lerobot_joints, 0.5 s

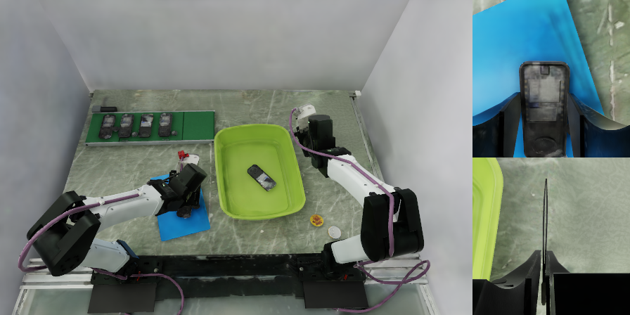R joints 11 81 48 -4 10 -17, 388 -269 127, 81 -3 -59, 22 -91 35, 5. L joints -45 79 36 -16 -25 -31, 239 143 39, 63 -3 -77, -11 -99 -5, 46. Camera -184 8 942, 53 -3 -85, -2 -100 2
{"right_j1.pos": 11.3, "right_j2.pos": 81.4, "right_j3.pos": 48.1, "right_j4.pos": -4.2, "right_j5.pos": 10.4, "right_j6.pos": -17.5, "right_grip.pos": 6, "left_j1.pos": -45.4, "left_j2.pos": 79.3, "left_j3.pos": 35.9, "left_j4.pos": -16.4, "left_j5.pos": -25.0, "left_j6.pos": -31.1, "left_grip.pos": 53}

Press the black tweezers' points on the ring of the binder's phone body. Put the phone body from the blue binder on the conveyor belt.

{"right_j1.pos": 1.2, "right_j2.pos": 104.2, "right_j3.pos": 48.2, "right_j4.pos": 30.3, "right_j5.pos": 11.9, "right_j6.pos": 6.2, "right_grip.pos": 0, "left_j1.pos": -45.4, "left_j2.pos": 79.3, "left_j3.pos": 35.9, "left_j4.pos": -16.4, "left_j5.pos": -25.0, "left_j6.pos": -31.1, "left_grip.pos": 34}
